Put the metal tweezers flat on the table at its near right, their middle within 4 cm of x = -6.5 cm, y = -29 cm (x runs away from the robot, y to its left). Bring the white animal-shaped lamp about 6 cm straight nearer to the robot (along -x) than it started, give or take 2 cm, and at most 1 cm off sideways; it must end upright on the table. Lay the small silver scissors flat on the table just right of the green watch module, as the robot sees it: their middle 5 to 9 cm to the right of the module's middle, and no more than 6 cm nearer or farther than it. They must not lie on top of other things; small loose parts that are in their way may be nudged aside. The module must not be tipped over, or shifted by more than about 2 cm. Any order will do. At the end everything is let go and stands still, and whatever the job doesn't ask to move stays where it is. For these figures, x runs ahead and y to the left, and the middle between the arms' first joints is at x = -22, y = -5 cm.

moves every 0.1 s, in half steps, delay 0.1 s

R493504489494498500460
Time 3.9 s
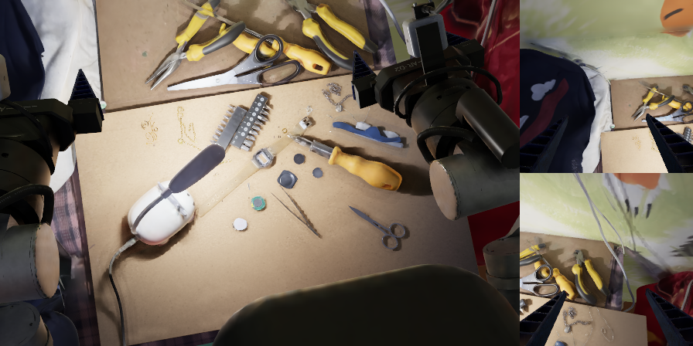C581 R545729333472559576594500534096e581692219 L436698312495558581600499507103e448694206

R489506477487496500460
R476508457478492500460e538492523
R466514436468490501460e549490533
R458516424462484499472
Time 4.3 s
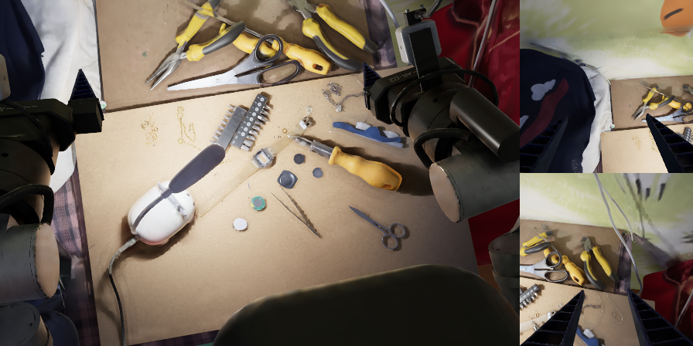C581 R541732324469571564592507538040e583692222 L436698312495558581600499507103e448694206

R456516419460484500488
R455520415459486495500
R454522412459486489500e502496556
R449526408462488482500e496494561
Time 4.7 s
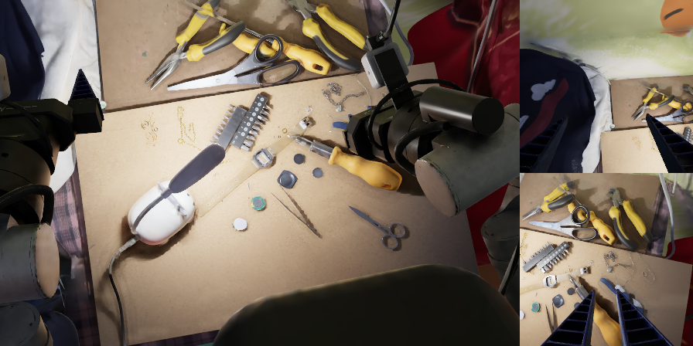C581 R532736305466588535589517543029e583691231 L436698312495558581600499507103e448694206

R454530406467486475500
R450532404470486472500
R453534408474488467500e455496558
R457528420479488471500e490474595
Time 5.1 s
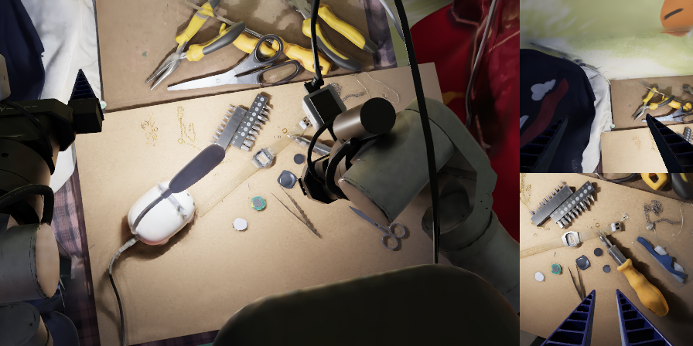C581 R521744282487599508588508547029e577690245 L436698312495558581600499507103e448694206

R471524436482488474500
R485518460488492481500
R492512476494494487500
R496506488498498493500
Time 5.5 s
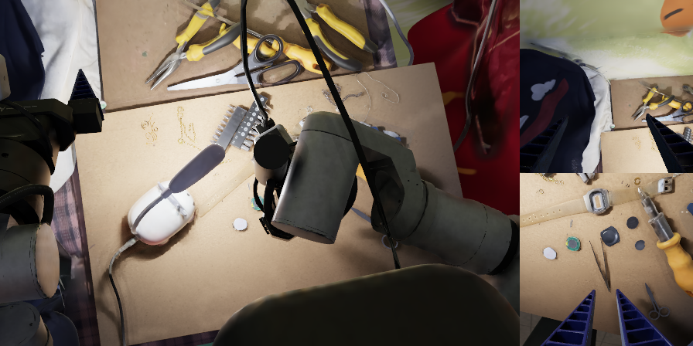C581 R517747274498600500586502550029e574686255 L436698312495558581600499507103e448694206

hold
hold
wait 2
R498508506500494500500
R495518509500490500500
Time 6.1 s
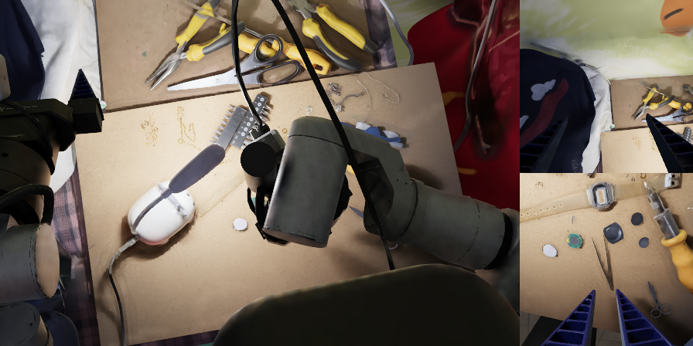C581 R517748274499600500585501552029e573685257 L436698312495558581600499507103e448694206

R495528509500492500500
R495534509500492500500e507480533
R498530506e509476538
R505524508
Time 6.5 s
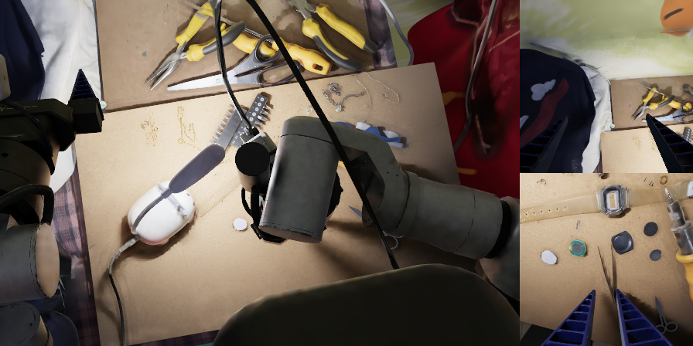C581 R516754276499600500582501557029e574684261 L436698312495558581600499507103e448694206

R502516501
R502510501
R500506500e505490515
Re505490515
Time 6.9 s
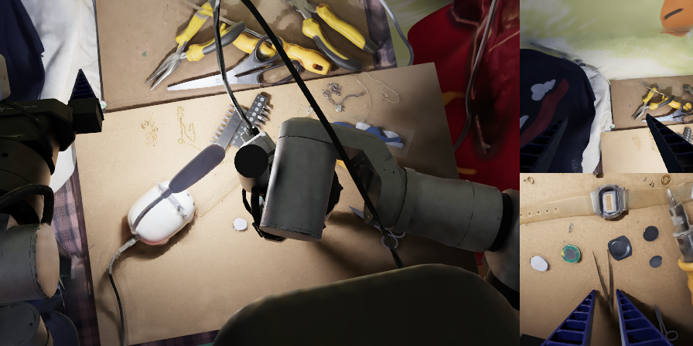C581 R515756275499600500582501557029e574682262 L436698312495558581600499507103e448694206

R504500506
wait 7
R498502499
R498504499
R501506498
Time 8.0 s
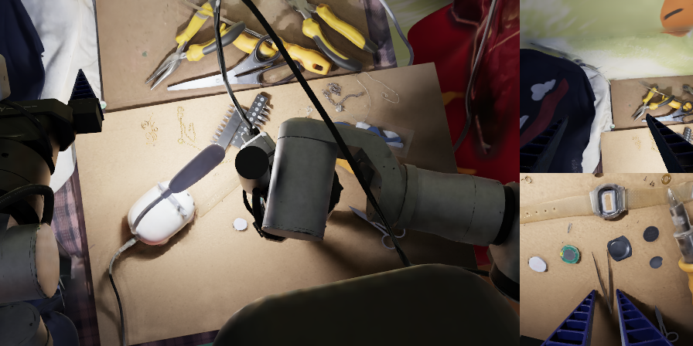C581 R516757276499600500582501557029e575681264 L436698312495558581600499507103e448694206

R501508498e503488516
R500500500
hold
R500498500
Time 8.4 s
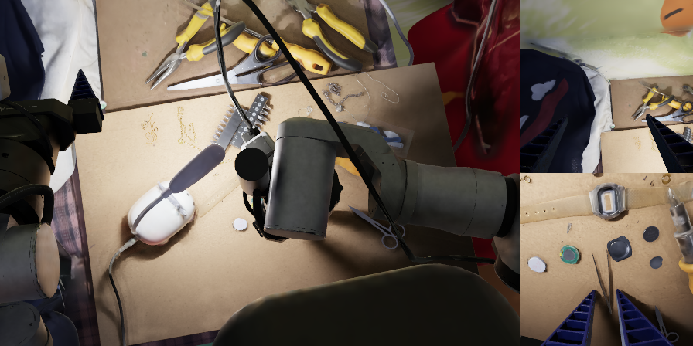C581 R516757276499600500582501557029e575680266 L436698312495558581600499507103e448694206

hold
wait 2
R500500500500502500472
R500500500500502500472
R500500500500500500487
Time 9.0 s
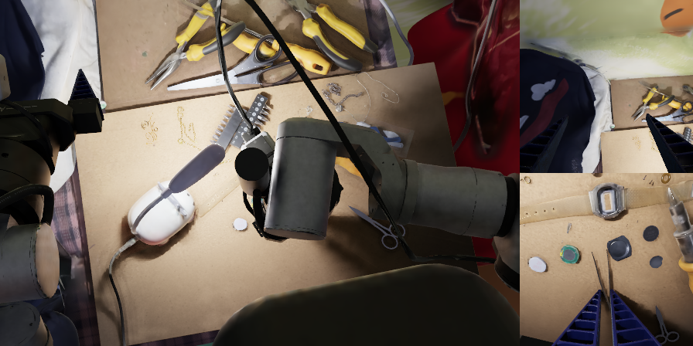C581 R516756276499600500583501556003e575680266 L436698312495558581600499507103e448694206

Re502494507
Re502494507
hold
hold
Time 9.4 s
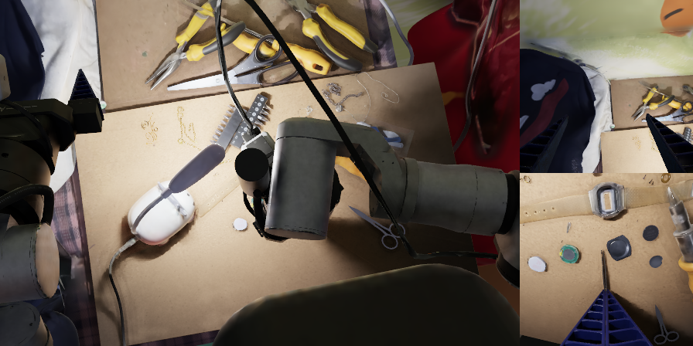C581 R516756276499600500583501556003e575679267 L436698312495558581600499507103e448694206

hold
R500486500
R500472500
R529466496
R557466489500504500498e563474513
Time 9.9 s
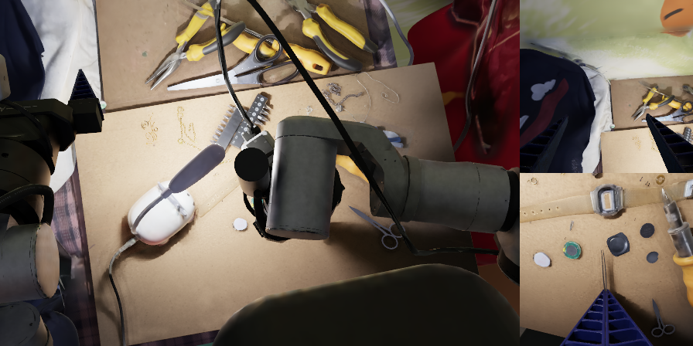C581 R520751275499600500583501555003e582677267 L436698312495558581600499507103e448694206

R589482478e591468502
R605494477502502501498
R610500469498506499498
R601498470497506501498
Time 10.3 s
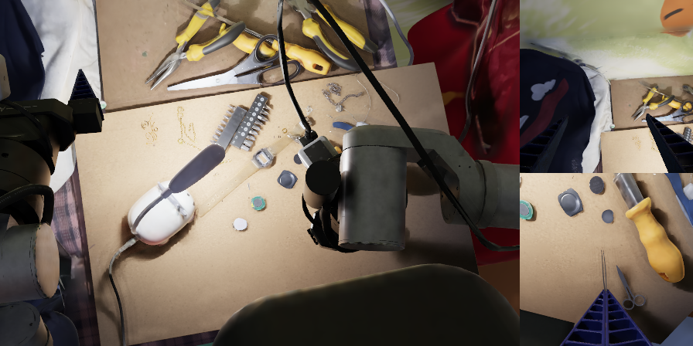C581 R539750271499600501585500553003e598671265 L436698312495558581600499507103e448694206

R591498474499506502499
R586500477
R575500481500504500499
R568500483
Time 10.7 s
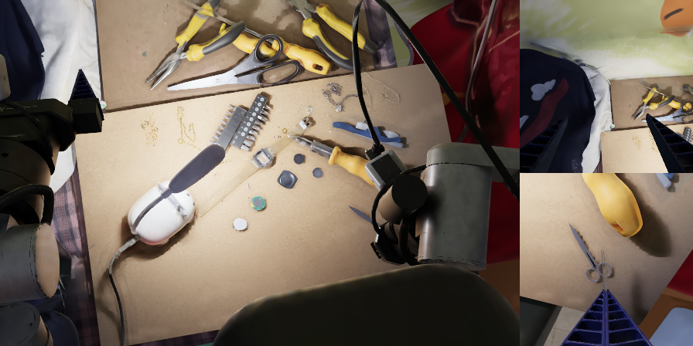C581 R557749267499600501587501550003e614663257 L436698312495558581600499507103e448694206

R552512485498504499499
R541522488
R522528493
R510530497
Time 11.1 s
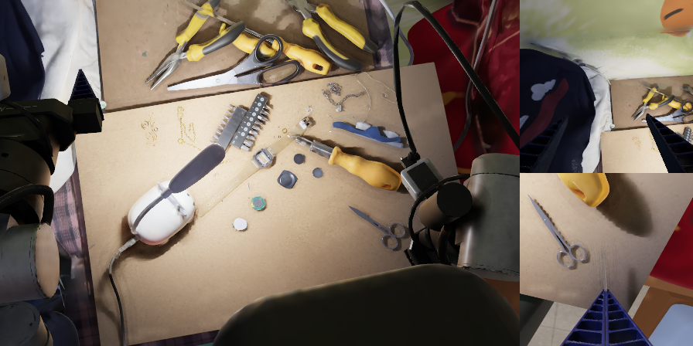C581 R566754265499600500587501549003e620659253 L436698312495558581600499507103e448694206

R501522496
R501516496
R501508496
R501504496
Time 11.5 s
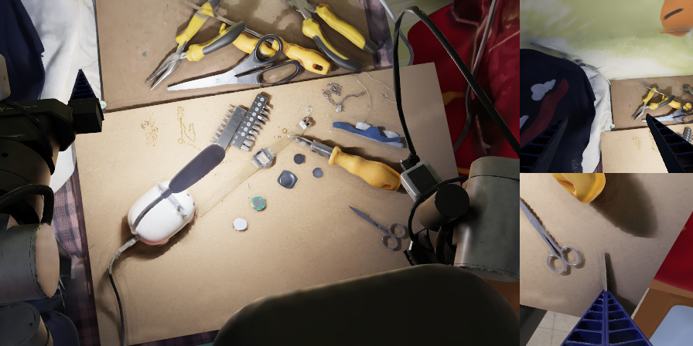C581 R566756265499600500587501549003e620660252 L436698312495558581600499507103e448694206

hold
hold
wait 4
R501500498500500500527
R501500498500500500527
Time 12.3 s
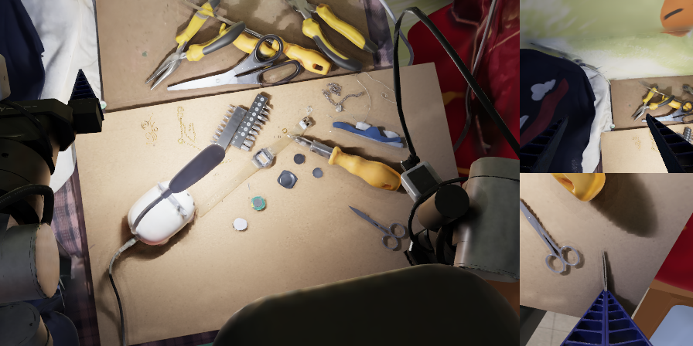C581 R566756265499600500587501549019e620660252 L436698312495558581600499507103e448694206

R500500500500500500517
hold
hold
hold
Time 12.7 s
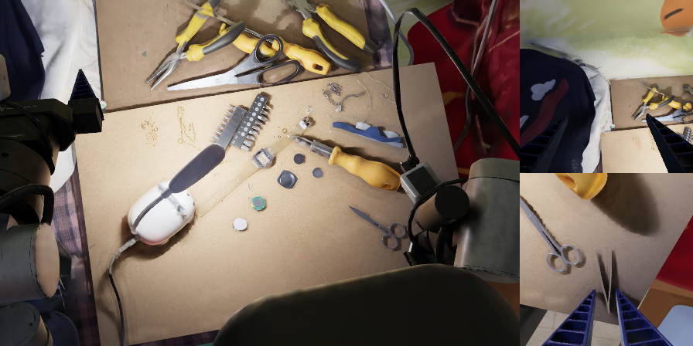C581 R566756264499600500587501548028e620659253 L436698312495558581600499507103e448694206

hold
R502482501
R501462503
R464448516502480501500
R431442530502458501500
R409464532501448503500
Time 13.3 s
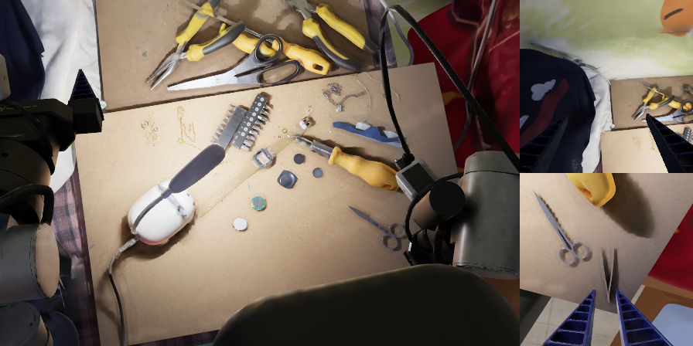C581 R560747267500600499579501561028e616660257 L436698312495558581600499507103e448694206

R408490534501446503500
R434500522499460502500
R460498517502476501500
R482498508502490501500
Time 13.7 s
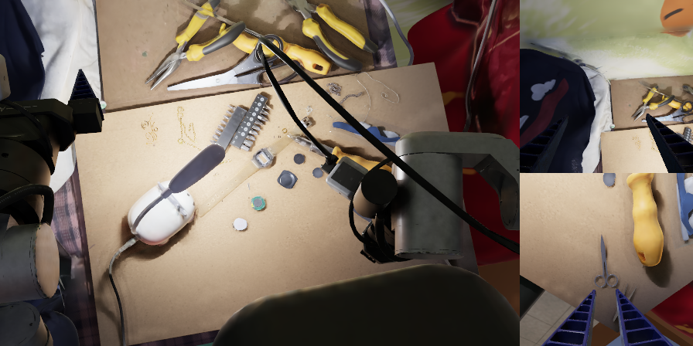C581 R546746272499600499558501582028e605665266 L436698312495558581600499507103e448694206

R494498504
hold
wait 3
R497510503
R493520506500498500500
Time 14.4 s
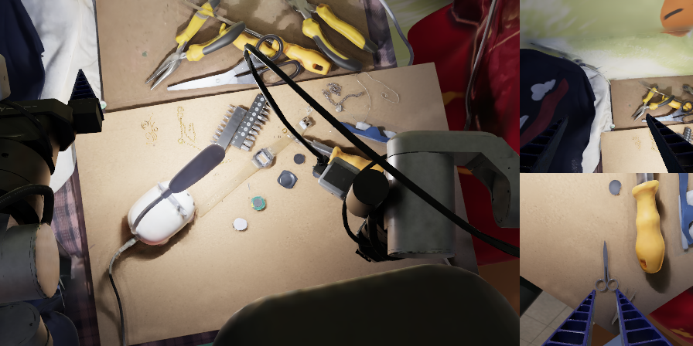C581 R545747273498600500557501582028e604665267 L436698312495558581600499507103e448694206

R492534504
R494540504
R498536499
R501530496
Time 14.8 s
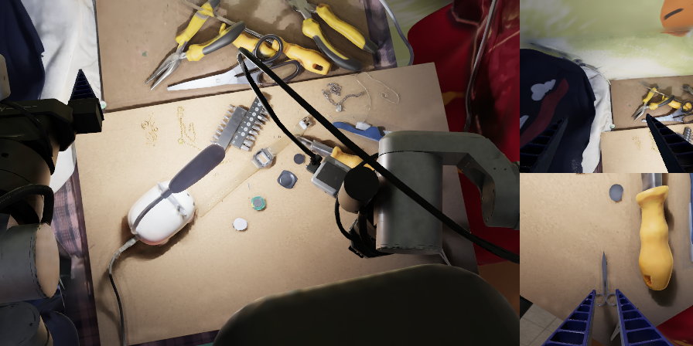C581 R544754274499600500557501582028e602668266 L436698312495558581600499507103e448694206

R501520496
R501512496
R499506497
hold
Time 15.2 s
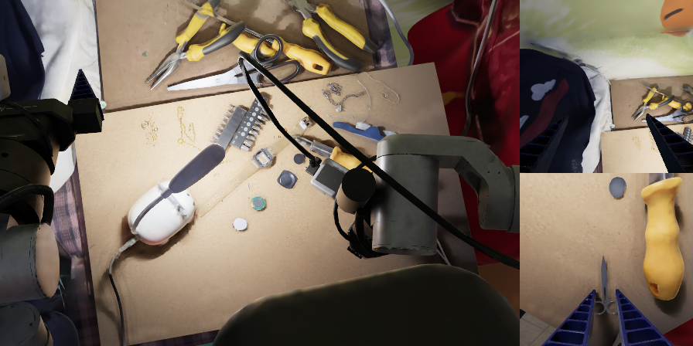C581 R544756274499600500557501582028e601669266 L436698312495558581600499507103e448694206

hold
hold
R501500498500498500472
R501500498500498500472
R499500497498500499487
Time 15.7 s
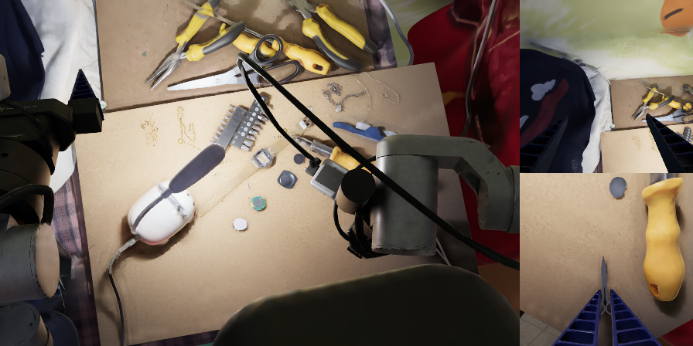C581 R544757274499600500556501583008e601669266 L436698312495558581600499507103e448694206

R499500497498500499493
R501500498500500500493
R500500500500500500493
hold
R500488500
R500476500
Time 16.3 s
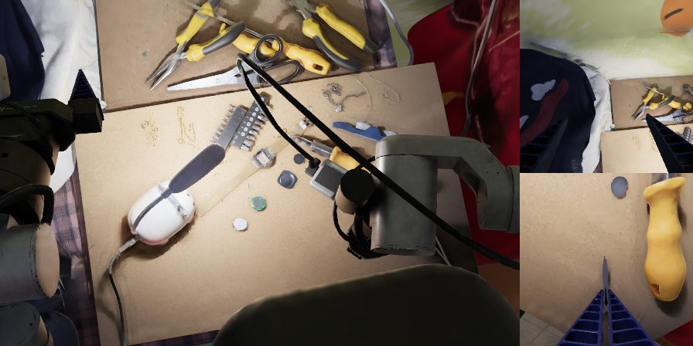C581 R544755272499600499556501583008e600669266 L436698312495558581600499507103e448694206

R476464508502512501493
R453460510502524501493
R431474508501532503493
R424490508502538501493
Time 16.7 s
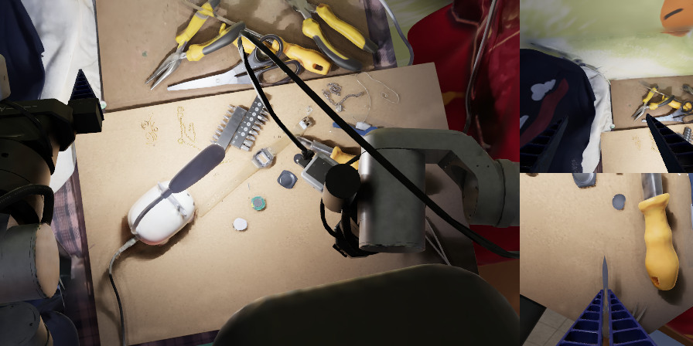C581 R534750273499600499572502570008e593671268 L436698312495558581600499507103e448694206

R431498508502536501493
R436500510502532501493e442508517
R456512509503524499493e457500518
R469522508503514499493
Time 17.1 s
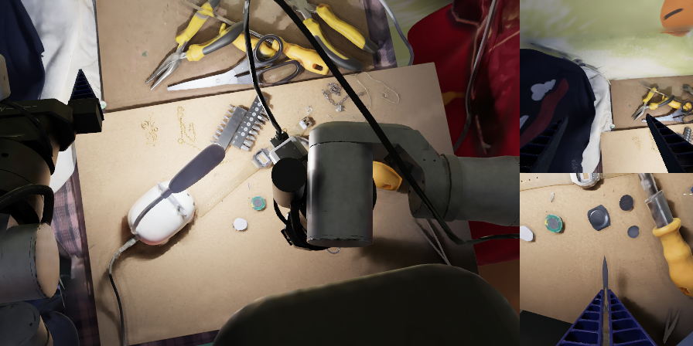C581 R522752273499600500585501553008e584675269 L436698312495558581600499507103e448694206

R487526506501508498493
R496524505
R500518504
R502512501
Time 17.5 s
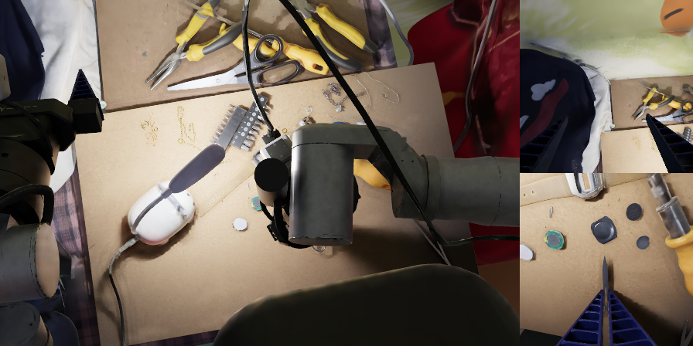C581 R521756274499600500586501551008e581675270 L436698312495558581600499507103e448694206

R501506503e503492510
Re503492510
R502500505
R500500504
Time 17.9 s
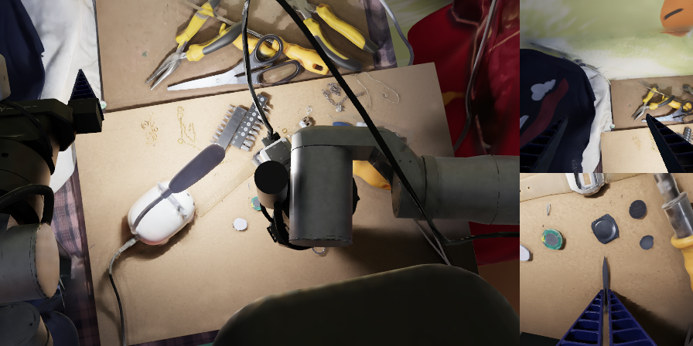C581 R521757273499600499586501551008e581675270 L436698312495558581600499507103e448694206

R500500504
R502500505
R502500505
R500500504
R500500504502500501521 L507502494495506502460
R502500505502500501521 L511506487490510505460
R503488503500500500515 L522506476481520510460e433484509
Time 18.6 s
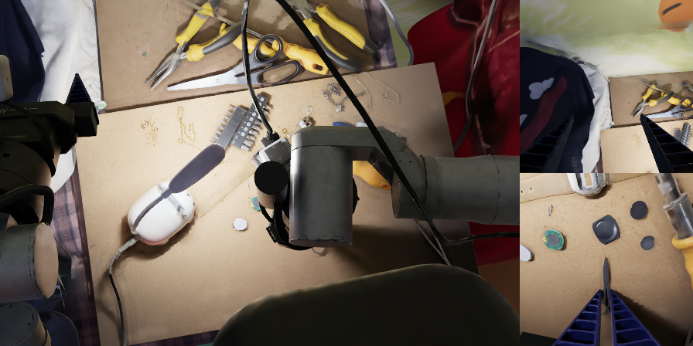C581 R521757274499600500586501551026e581675271 L437699311496561579600501504070e444693207

R502474501 L535510464474530514462e411474516
R503446503 L537512458472534517475
R511426506 L541512458470534517490
R537428514e544452529 L541512460468534516500e439464550
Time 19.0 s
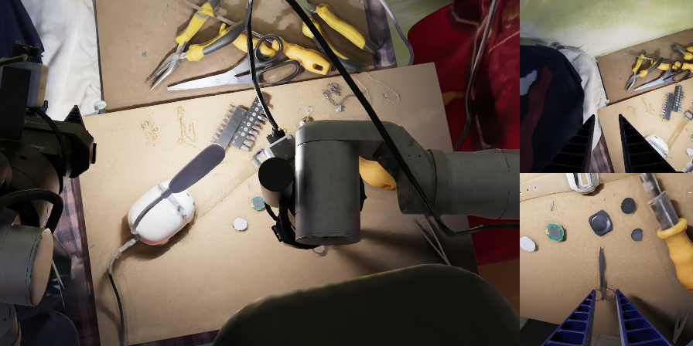C581 R525745273499600499586501551028e587670273 L447703300507579560597510476032e428686214

R566438518e570438524 L539512459468534516500e419446551
R568454519 L535514458468534518500
R550464515 L538514456468536516500
R533476508 L533516457468536518500
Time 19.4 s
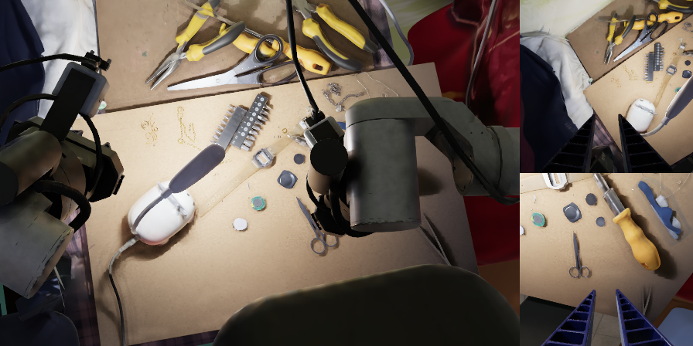C581 R538737277499600499586501551028e596661275 L456706290511592537585510449032e416673226

R521484506 L533516457468534518500e461416571
R508492501e511474511 L535514458470534518500
Re503476516 L534514460470536518500
L531514463473532515500
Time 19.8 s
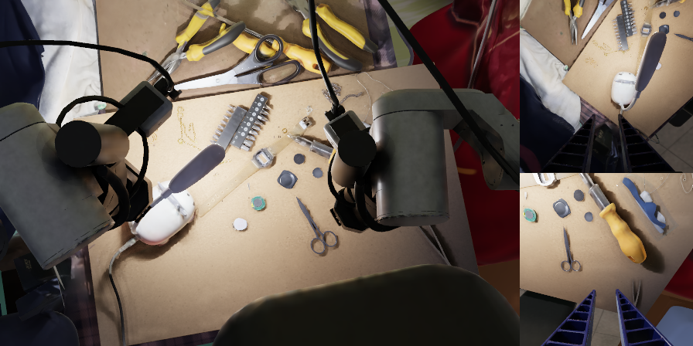C581 R540736277499600499586501551028e600658276 L464709281506599512568505427032e412660240

L524512471476526512500
L517508478484518509500e512462541
L511504489491510507500e506466530
Re499488508 L501502496496504505500
